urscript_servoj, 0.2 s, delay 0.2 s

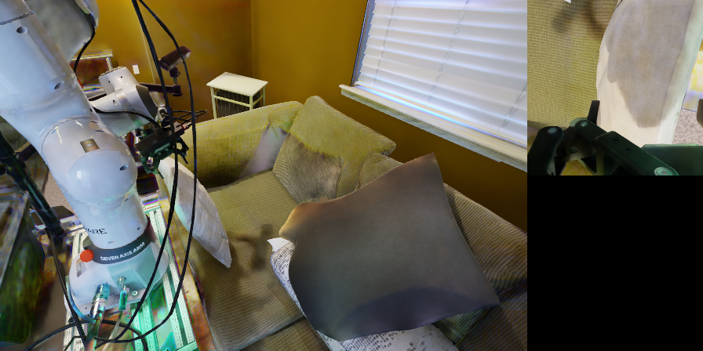R joints 17 -12 51 -170 -25 165 -7, 158 297 414, 27 -3 -96, -95 -17 -26, 88. Camera 100 -475 919, 37 72 -59, 89 -46 0
servoj([0.3022, -0.2008, 0.8965, -2.9628, -0.4394, 2.8777, -0.1175])
rq_move(0)

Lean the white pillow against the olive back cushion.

servoj([0.1022, -0.0200, 0.9840, -2.8843, -0.8569, 2.8927, 0.1951])
